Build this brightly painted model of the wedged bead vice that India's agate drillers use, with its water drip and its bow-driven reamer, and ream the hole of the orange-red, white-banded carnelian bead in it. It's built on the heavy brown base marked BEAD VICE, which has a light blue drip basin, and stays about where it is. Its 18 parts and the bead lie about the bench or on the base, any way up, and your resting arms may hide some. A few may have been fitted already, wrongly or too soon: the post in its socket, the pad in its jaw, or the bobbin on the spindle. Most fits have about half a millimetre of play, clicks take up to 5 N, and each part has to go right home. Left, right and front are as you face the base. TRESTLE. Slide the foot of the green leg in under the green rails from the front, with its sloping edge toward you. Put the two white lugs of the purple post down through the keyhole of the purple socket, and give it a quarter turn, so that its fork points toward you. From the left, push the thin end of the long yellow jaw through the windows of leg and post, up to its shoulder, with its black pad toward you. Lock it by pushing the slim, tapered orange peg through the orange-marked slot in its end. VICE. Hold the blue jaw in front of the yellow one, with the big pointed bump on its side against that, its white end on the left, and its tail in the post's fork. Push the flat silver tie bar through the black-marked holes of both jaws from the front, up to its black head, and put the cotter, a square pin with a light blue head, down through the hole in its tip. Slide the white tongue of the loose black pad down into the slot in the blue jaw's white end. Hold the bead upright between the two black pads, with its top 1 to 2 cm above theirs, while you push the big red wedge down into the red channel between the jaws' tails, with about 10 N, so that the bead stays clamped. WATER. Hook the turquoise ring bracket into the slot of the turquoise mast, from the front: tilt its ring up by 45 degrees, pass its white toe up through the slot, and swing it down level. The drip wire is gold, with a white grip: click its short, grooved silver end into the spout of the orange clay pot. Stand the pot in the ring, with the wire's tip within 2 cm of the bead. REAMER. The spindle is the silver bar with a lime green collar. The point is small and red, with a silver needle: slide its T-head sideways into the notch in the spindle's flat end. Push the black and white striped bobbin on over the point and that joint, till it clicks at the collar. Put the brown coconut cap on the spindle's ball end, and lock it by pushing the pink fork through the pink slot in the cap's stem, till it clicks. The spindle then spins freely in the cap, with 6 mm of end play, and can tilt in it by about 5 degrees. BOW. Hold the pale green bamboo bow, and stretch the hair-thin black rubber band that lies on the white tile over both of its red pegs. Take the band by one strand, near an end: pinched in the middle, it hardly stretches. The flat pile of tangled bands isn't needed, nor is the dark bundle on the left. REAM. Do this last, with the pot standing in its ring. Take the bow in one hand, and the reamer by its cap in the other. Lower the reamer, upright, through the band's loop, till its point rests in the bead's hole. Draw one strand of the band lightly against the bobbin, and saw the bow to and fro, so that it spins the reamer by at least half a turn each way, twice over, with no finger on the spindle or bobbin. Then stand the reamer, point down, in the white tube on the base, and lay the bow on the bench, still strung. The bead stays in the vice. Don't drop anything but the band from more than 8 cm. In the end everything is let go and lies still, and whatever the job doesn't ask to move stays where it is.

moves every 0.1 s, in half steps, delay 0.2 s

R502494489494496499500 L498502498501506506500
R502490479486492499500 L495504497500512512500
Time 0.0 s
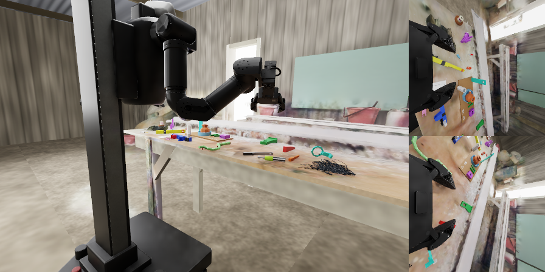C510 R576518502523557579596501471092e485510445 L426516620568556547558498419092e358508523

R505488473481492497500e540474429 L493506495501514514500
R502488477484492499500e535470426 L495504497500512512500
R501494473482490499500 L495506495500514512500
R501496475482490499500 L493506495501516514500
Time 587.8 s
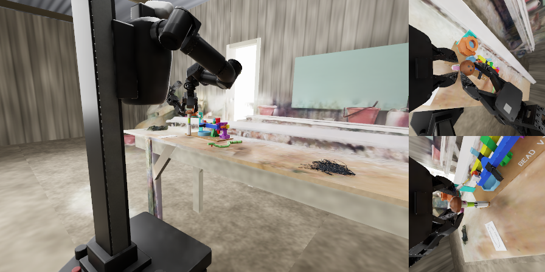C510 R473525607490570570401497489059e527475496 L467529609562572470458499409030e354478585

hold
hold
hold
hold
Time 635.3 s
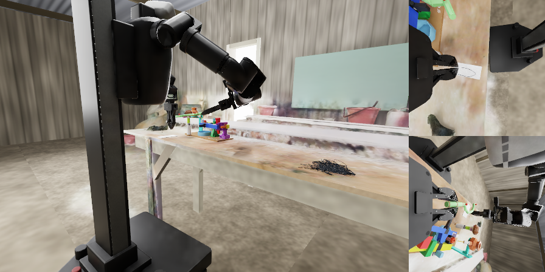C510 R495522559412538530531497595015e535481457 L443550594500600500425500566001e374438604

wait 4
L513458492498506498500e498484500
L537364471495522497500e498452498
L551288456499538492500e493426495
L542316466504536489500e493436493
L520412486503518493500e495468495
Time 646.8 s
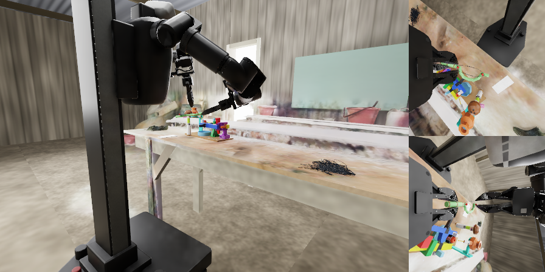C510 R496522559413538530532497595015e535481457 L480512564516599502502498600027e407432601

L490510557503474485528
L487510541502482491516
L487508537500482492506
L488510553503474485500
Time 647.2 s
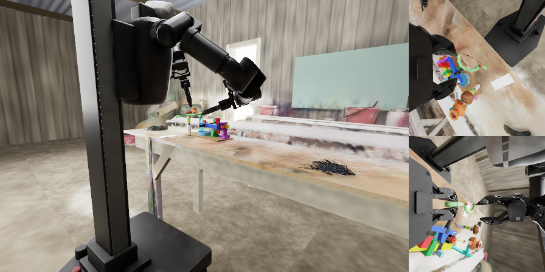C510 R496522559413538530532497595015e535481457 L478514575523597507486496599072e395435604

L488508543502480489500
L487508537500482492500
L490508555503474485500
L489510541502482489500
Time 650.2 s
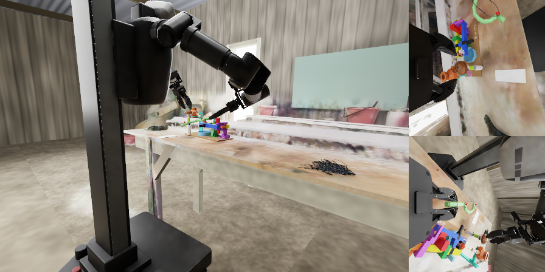C510 R506528546415549519519494598015e537477455 L472519605539588528442500581075e367444603

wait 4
L504510501
L509520504
L506516501
L504516499
L506516501
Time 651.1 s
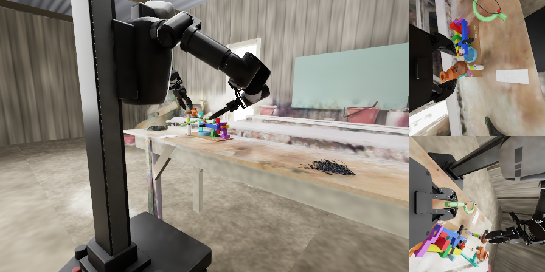C510 R507528546415549520519494598015e537477455 L473521606539588528442500581075e368445603

L504518501
L502510500
L502510500
L504512499
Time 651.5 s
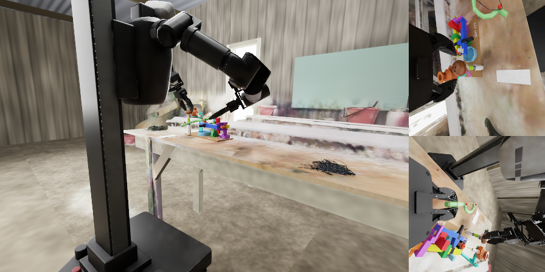C510 R507528546415549520519494598015e537477455 L474523607539588528442500581075e369446603

L504514499
L504514499
L504512499
L502508498
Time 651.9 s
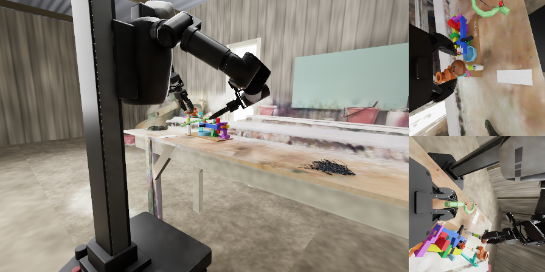C510 R507528546415549520519494598015e537477455 L475525607539588528442500581075e370446603

L499504496
L499502496
L499502496
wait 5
L500500500502500500464
L500500500502500500464
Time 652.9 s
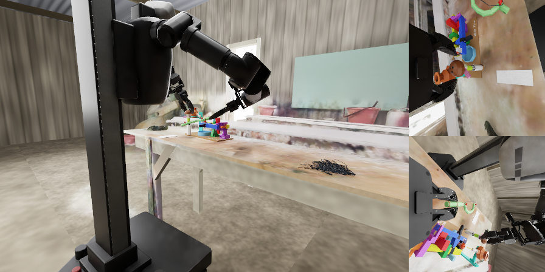C510 R507528546415549520519494598015e537477455 L475526607539588528442500581075e370447603

L500500500500500500472
L498500500500500500486
L500500500500500500486
L500500500500500500486
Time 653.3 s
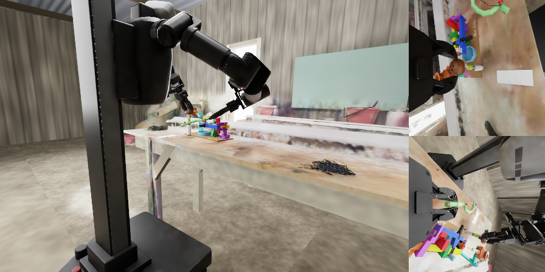C510 R507528546415549520519494598015e537477455 L475526607539588528442500581054e370446603

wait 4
L500478500
L500456500
L505438503
L505436505
L503436506
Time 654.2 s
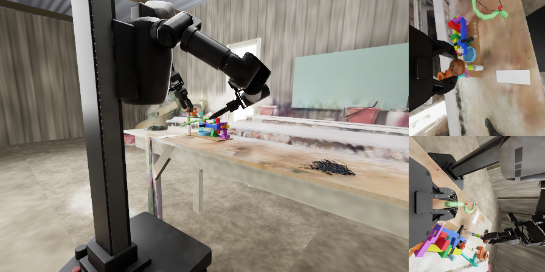C510 R507528546415549520519494598015e537477455 L474522607538588527442500581054e370445603

L505436505
L505438505
L505438505
L503460506
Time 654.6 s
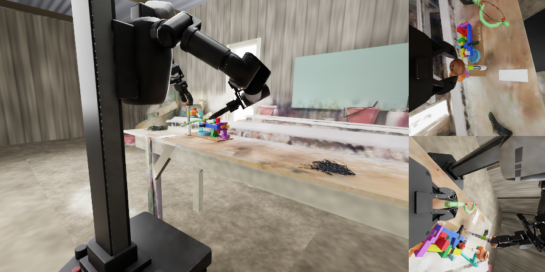C510 R507528546415549520519494598015e537477455 L474510606538588527442500581054e369440604

L503480507
L501496504
L501496504
L501496504
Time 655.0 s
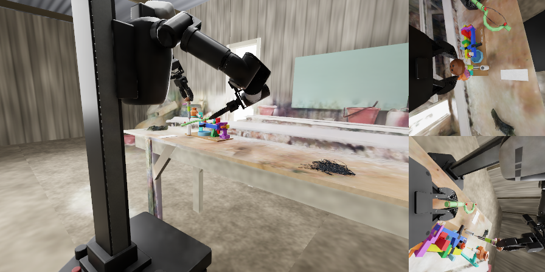C510 R507528546415549520519494598015e537477455 L475504607539588528442500582054e369438604

L501496504
L501496504
hold
hold
hold
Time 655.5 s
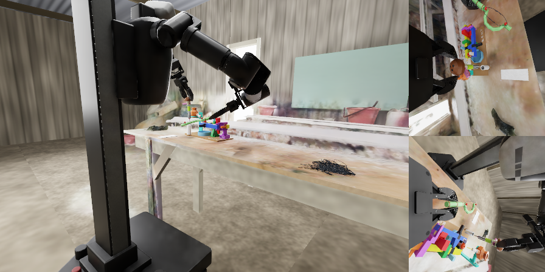C510 R507528546415549520519494598015e537477455 L475504607539588528442500581054e369438604

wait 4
L518490497e517492503
L559464491498500498490e556472508
L607432482e597444508
L624412479503502495490e618424498
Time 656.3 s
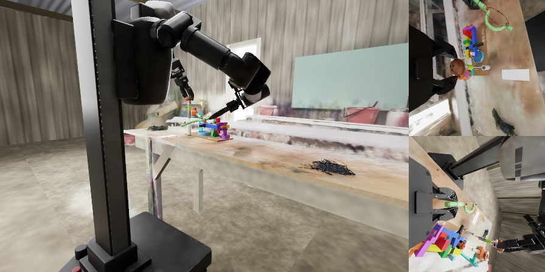C510 R507528546415549520519494598015e537477455 L477502607539588528442500581054e373436604

L614412477506500497490e607422486
L574440482e572442484
L533474494e533474492
L506498501
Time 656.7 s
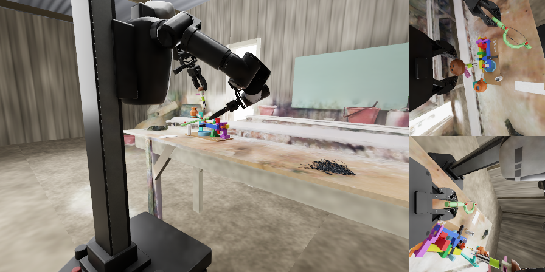C510 R507528546415549520519494598015e537477455 L499486602541587528442501581054e391424604

L498506498
L500506498
L500506498
hold
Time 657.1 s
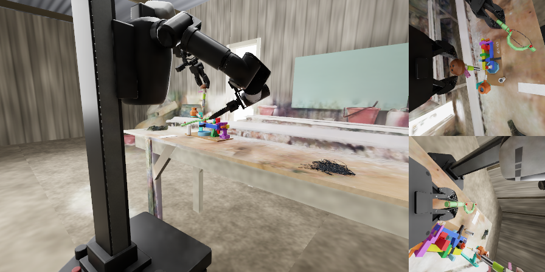C510 R507528546415549520519494598015e537477455 L501484602541587529442500581054e395421603

hold
hold
hold
hold
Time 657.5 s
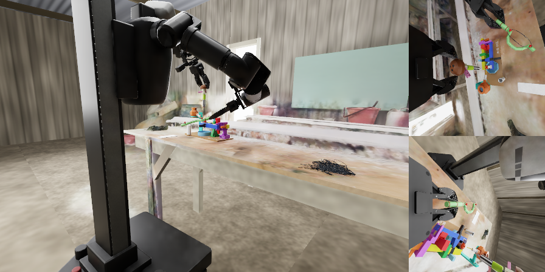C510 R507528546415549520519494598015e537477455 L501484602540587529442500581054e395421603

hold
hold
hold
hold
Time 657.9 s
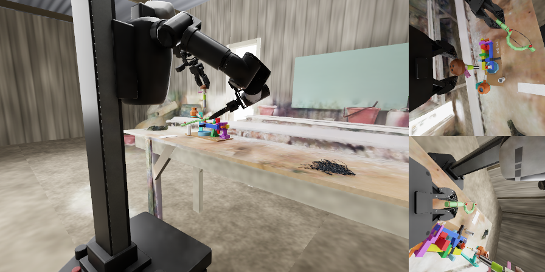C510 R507528546415549520519494598015e537477455 L501484602540587529442500581054e395421603

hold
hold
hold
hold
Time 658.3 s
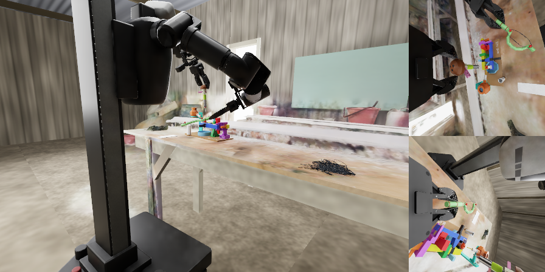C510 R507528546415549520519494598015e537477455 L501484602540587529442500581054e395421603

hold
hold
hold
hold
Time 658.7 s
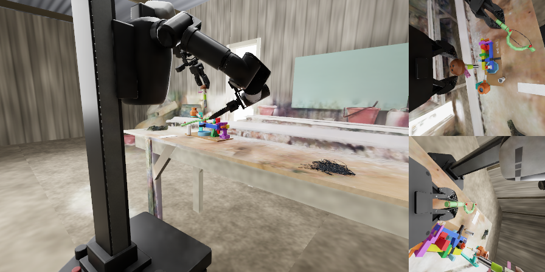C510 R507528546415549520519494598015e537477455 L501484602540587529442500581054e395421603

hold
hold
hold
hold
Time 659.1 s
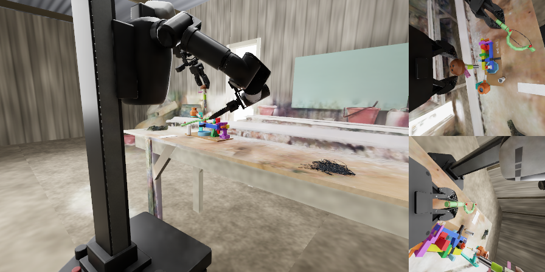C510 R507528546415549520519494598015e537477455 L501484602540587529442500581054e395421603

hold
hold
hold
hold
hold
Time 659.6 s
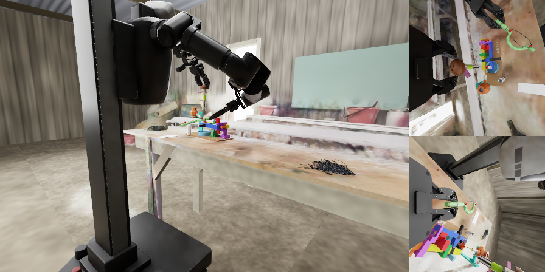C510 R507528546415549520519494598015e537477455 L501484602540587529442500581054e395421603

hold
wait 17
R511498494500504502490
R520494486500510502490
R525492483500512502490
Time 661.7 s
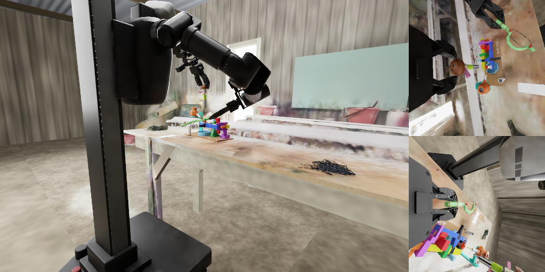C510 R507528546415549520520494598015e537477454 L501484602540587529442500581054e395421603

R521492484500510502490
R521492484502510502490
R521492484502512502490
R520494486502510502490
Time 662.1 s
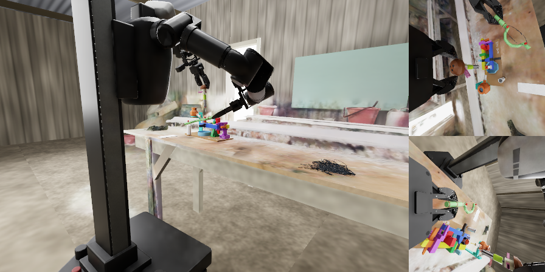C510 R511526543416548527527494596015e538475448 L501484602540587529442500581054e395421603

R518492486502512502490
R520490488503518504490
R523492483503522504490
R517494485500518502490
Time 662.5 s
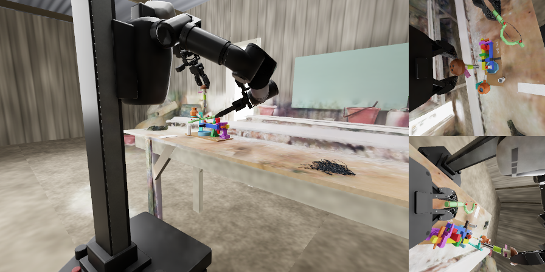C510 R516525541419546536537493593015e538472442 L501484602540587529442500581054e395421603

R520494488501524504490
R523490494505532505490
R519494492503536506490
R510496500503536507490
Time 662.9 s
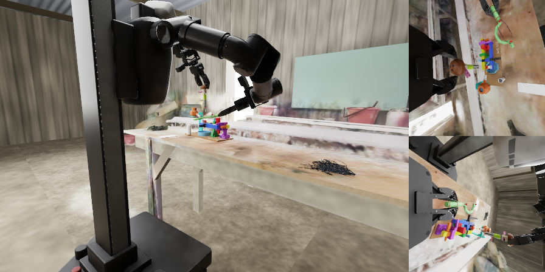C510 R521523539426543551553492584015e538466433 L501484602540587529442500581054e395421603

R500498508503534507490
R493502516503536507490
R485502519503530506490
R479506518501524506490
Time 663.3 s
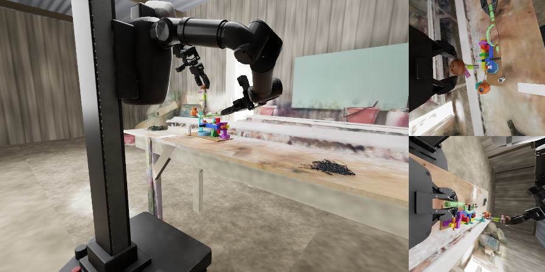C510 R524521541441538572575492566015e537458424 L501484602540587529442500581054e395421603

R482504522503522506490
R486504511501512504490
R486504511501510504490
R490504520502514502490
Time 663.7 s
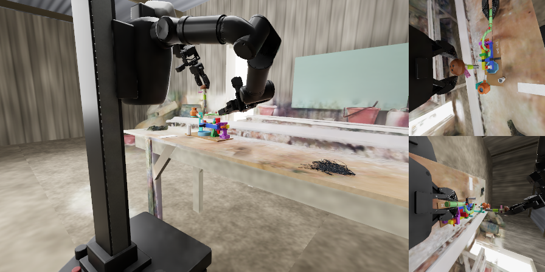C510 R522522546454535582586493551015e536455421 L501484602540587529442500581054e395421603

R480506522501516504490
R480504524501516504490
R481502518503510504490
R481502518503510504490
